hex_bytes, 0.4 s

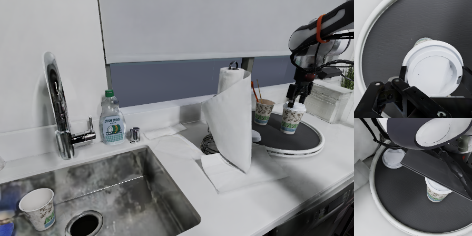R 539 287 810, 0 100 -1, -86 0 -51, 76. Camera 437, 1 41 91, 100 -3 0

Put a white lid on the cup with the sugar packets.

810800869804800810923
